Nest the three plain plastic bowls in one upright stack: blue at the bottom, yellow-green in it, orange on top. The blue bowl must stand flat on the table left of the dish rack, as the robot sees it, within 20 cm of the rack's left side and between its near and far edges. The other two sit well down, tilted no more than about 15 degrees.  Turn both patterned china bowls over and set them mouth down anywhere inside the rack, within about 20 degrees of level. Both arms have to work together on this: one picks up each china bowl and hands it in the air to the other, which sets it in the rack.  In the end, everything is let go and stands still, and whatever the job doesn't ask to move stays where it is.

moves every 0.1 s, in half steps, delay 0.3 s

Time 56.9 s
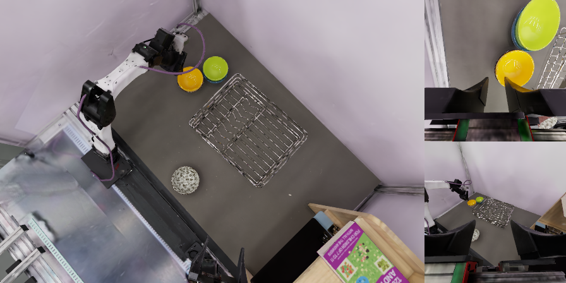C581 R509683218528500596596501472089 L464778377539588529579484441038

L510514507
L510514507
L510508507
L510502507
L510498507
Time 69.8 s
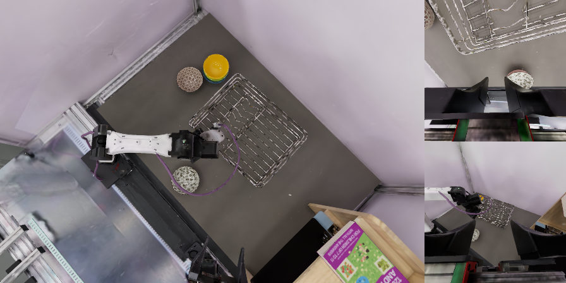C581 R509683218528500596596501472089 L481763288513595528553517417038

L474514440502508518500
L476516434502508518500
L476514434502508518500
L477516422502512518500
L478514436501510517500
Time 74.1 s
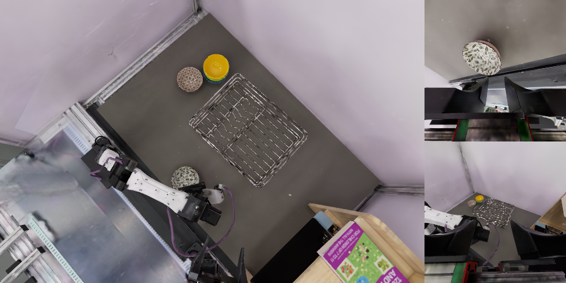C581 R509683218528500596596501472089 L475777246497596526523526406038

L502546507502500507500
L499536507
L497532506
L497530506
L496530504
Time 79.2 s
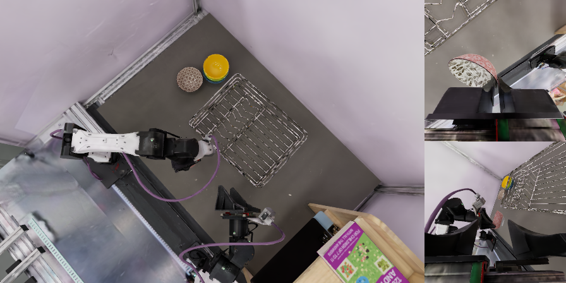C581 R514727254502509600550586491075 L478752271543588481524468408006

R485520557519486542500 L536378517466516431495
R482522554517486543500 L536378520468514429495
R483504539517488535500 L534388507476514434495
R484484532520490529500 L532396495481516436495
R485476527521492525500 L529402492482516440495
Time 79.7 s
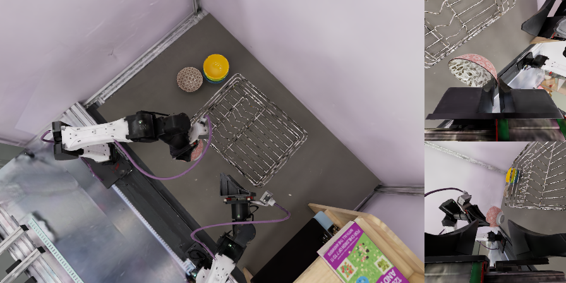C581 R513738265494507600527596495075 L481743279559574468519448416006

R483482525516492523500 L527406495482514440495
R485488522512492522500 L525406499485512443495
R491486513509494517500 L521408495489512447495
R492484512510496515500 L517408491492512449495
R492484512509496514500 L515410490492510449495
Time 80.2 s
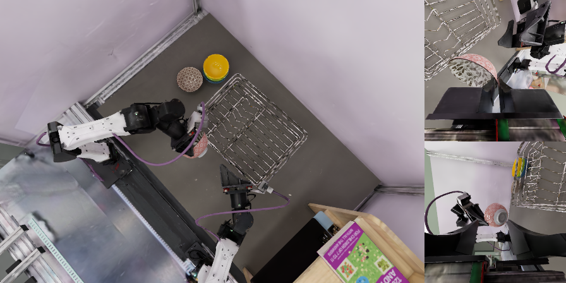C581 R511741272489500599508600501075 L485739282569559458509435424006

R489484515508496515500 L512416492492510449495
R491486516508496515500 L511416494492510449495
R493484513508496512500 L511416494495510452495
R499482510507498507500 L508414491501510455495
R500478506507500504500 L505416488504510457495
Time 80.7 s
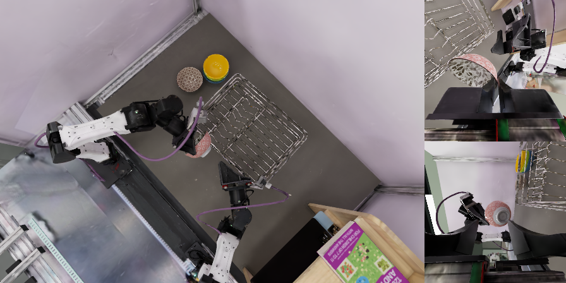C581 R509742275486497599498600503075 L487737283574549454503429430006

R502476504508500500500 L502418489506510462495
R502476504508500500500 L500422489504508463495
R502478504507500498500 L500424489506508464495
R502482504 L501430490504508466495
R500486503 L504444496506506473495
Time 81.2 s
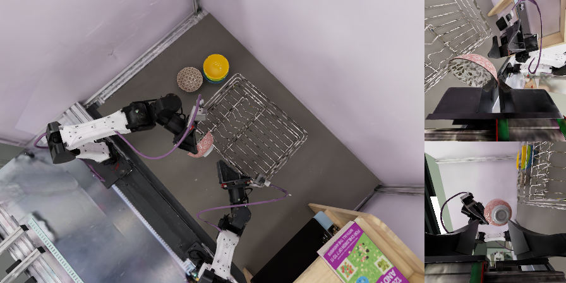C581 R509742276485495599493600503075 L488736284576544453500427432006

R499492501 L508468500504504481495
L512488505504500490495
L512498508503498494495
L510502507
L506506505
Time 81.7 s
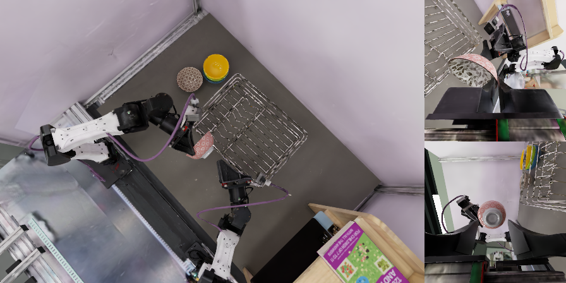C581 R509740276485493599493600506075 L487727281579534449486429431006

L504510504
L503512503
L503512503
L503510503
L503508503
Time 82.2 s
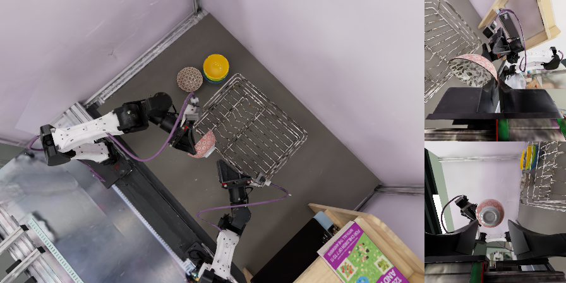C581 R509740276485493599493600506075 L488726282581531450484430431006

L503506503
L500504503
hold
hold
hold
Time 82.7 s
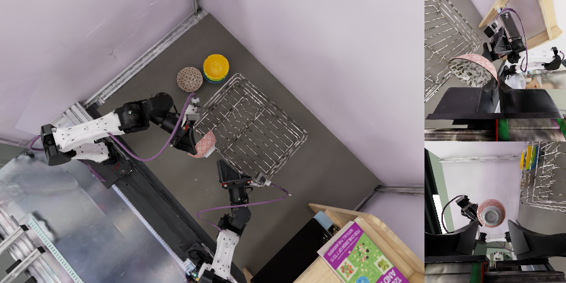C581 R509740276485493599493600506075 L488727282580532450485429431006

hold
hold
hold
R488494510501500501500
R478488521504500501500
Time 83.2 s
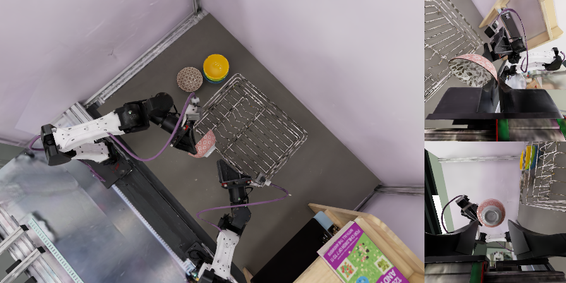C581 R509740276485493599493600506075 L488727282581532451486430431006

R475488524
R481492523504500504500
R490500523
R491504522
R491506522
R496506516
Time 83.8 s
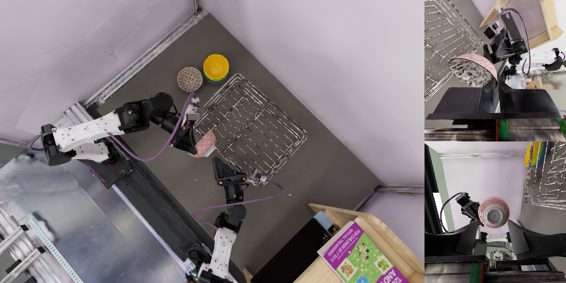C581 R504737279483491598493599508075 L488727282581532451486430430006

R496508516
R496512516
R491512519
R494514516
R499516513
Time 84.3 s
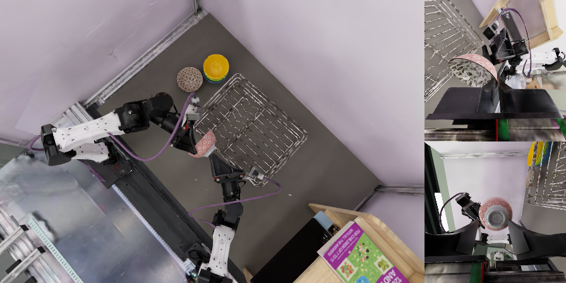C581 R502735282484489598493599510075 L488727282581532451486430431006

R505518510
R503518508
R503518508
R503518508
R502516507
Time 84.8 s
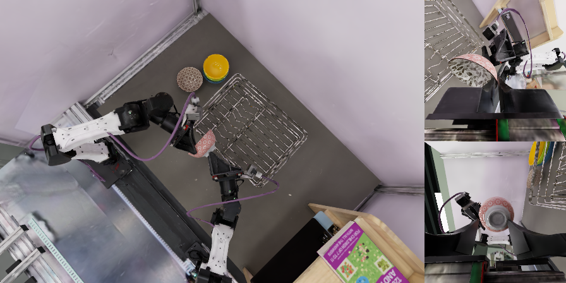C581 R501735283484489598492599510075 L488727283581533451486429431006

R500508503
hold
R499494499
R499494499
R499496499
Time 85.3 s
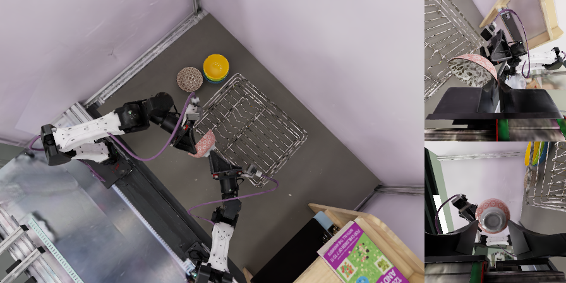C581 R501738284485491598492599507075 L488727283581533451486429431006

R499496499
hold
hold
hold
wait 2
R500500500501500501460
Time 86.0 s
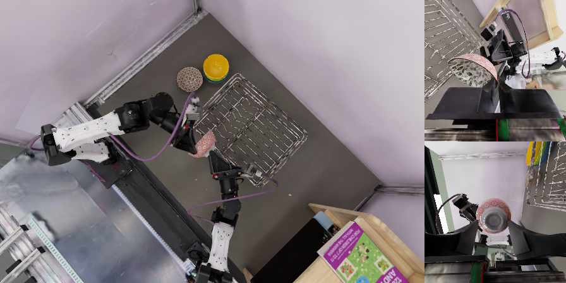C581 R501737284484490598492599508075 L488727283581533451486429431006

R500500500501500501460
R500502500500500500460
R497496497503498500460
R497496497503498500460
R497496497503498500460
R497496497
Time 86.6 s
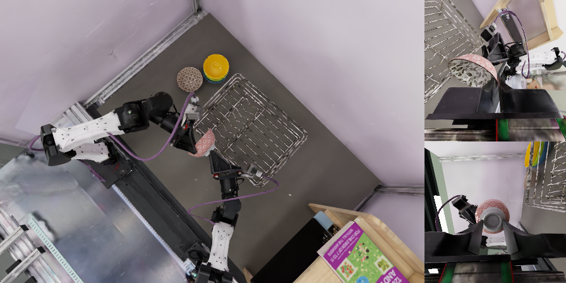C581 R501738284486491599492599508050 L488727283581532451486430430006

R497496497
R497496497
R497496497
R497496497
R497496497
R497496497
R497496497
R497496497
R499496499
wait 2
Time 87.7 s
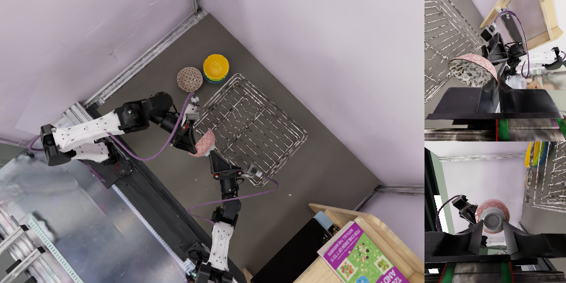C581 R501738284486491599492599508050 L488727283581532451486430430006

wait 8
L500500500501500501534
L500502500501500501534
L501500501501500501528
R504504501
R507508504
R507508504496504499490
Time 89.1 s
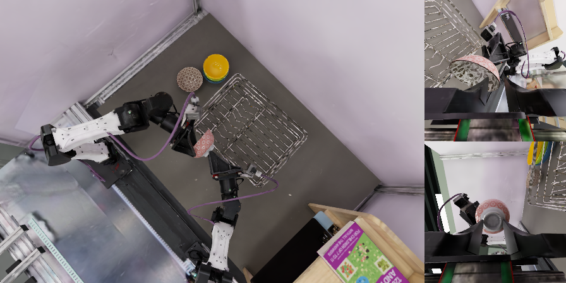C581 R500737284484489598491599510050 L488727283581532451486430430038

R507508504
R506508503 L482492513
R506508503 L459488527
R521508495494502495490 L442484545509502503500
R535508486493502490490 L432478559517502505500
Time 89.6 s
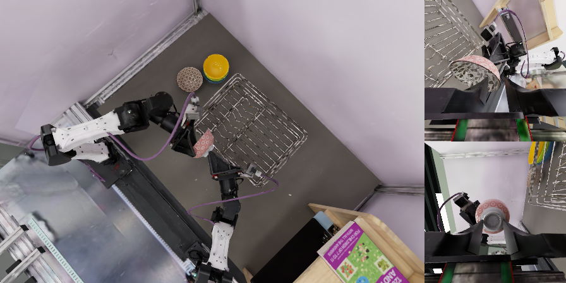C581 R500736284483489598491599510050 L488727283581533451486429430039

R553506487485502478490 L440488565531506507500
R563498491482500467490 L447510566537510513500
R541486494486496468490 L461532545529510516500
R533480500487492464490 L469560548526510522500
R530492500483490465490 L472570553528508523500
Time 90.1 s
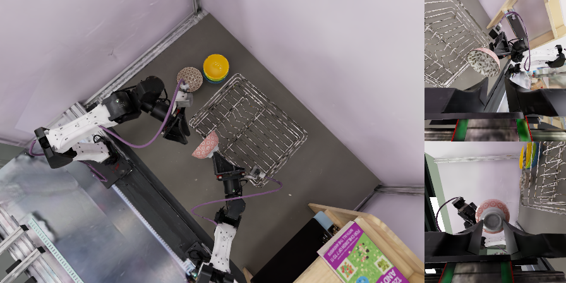C581 R505740283485495599493600504050 L481723293582537456489435425039

R528500502482488467490 L477560560530504517500
R538500503480492465490 L481560570535502516500
R543504504479492467490 L483564571535502516500
R540510507476492467490 L486566574535502516500
R543516510476490467490 L489570580535502516500
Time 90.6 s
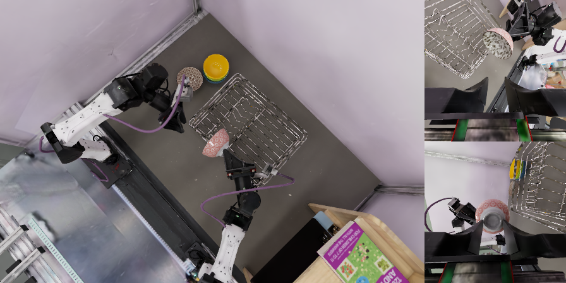C581 R515739284486509599514599493050 L477730305576553462491450414039

R544528511472492469490 L490574578535502516500
R544536511471492470490 L492570577536502514500
R544534511472492471490 L493570578536502514500
R547530514473492470490 L496572581537502513500
R552526515475494468490 L499574584536502511500
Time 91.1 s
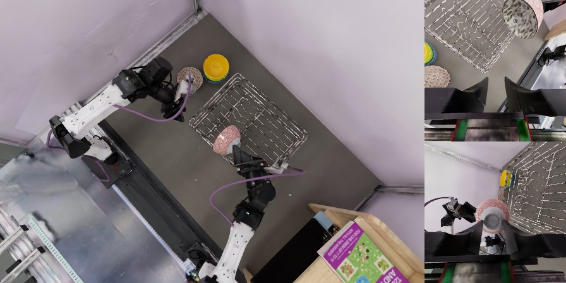C581 R524738287488522597534593483050 L476741318570565472493467406039

R554526515473496467490 L500578585537502513500
R556528513473496467490 L499582584536500514500
R554528512472498469490 L499582584536500514500
R556530513472498469490 L498582585539500514500
R559532513470498467490 L498580588539500514500
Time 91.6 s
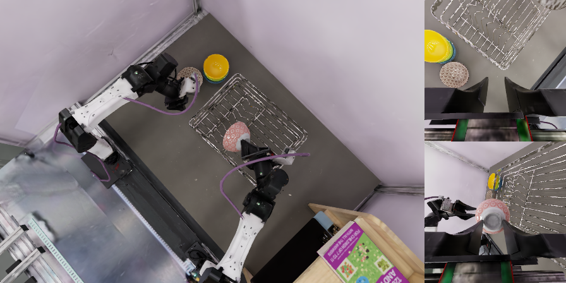C581 R533740292491536593551582473050 L477752331565574484493485401039

R553530511473498470490 L497574579537500513500
R559532513472498466490 L499570584542500514500
R563534515469498463490 L496570586546500515500
R551526509473498470490 L496554570537498513500
R550530511472496466490 L494544560533498511500
